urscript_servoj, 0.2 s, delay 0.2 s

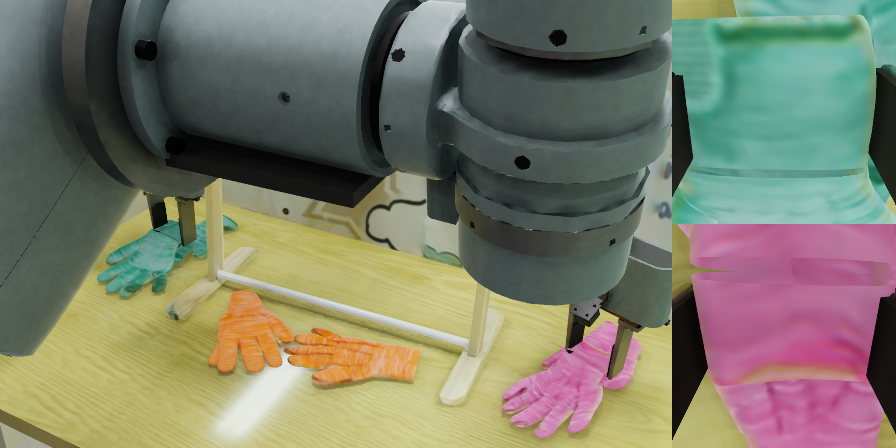R joints 54 100 75 70 -149 -31 1, 526 -362 42, 2 -1 -100, 34 94 0, 54. L joints 6 93 -71 -74 -9 109 -14, 532 337 37, 4 1 -100, -11 -99 -1, 59. Camera -339 -455 671, 77 42 -48, 48 -88 0
servoj([0.9367, 1.7435, 1.3136, 1.2176, -2.6036, -0.5366, 0.0090]) # right
rq_move(99) # right
servoj([0.1125, 1.6219, -1.2390, -1.2953, -0.1529, 1.9012, -0.2447]) # left
rq_move(85) # left

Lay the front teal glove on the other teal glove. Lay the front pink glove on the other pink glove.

servoj([0.9036, 1.7540, 1.2552, 1.1201, -2.5618, -0.6114, -0.0565]) # right
rq_move(116) # right
servoj([0.0639, 1.6246, -1.2411, -1.2181, -0.1651, 1.8702, -0.2381]) # left
rq_move(103) # left
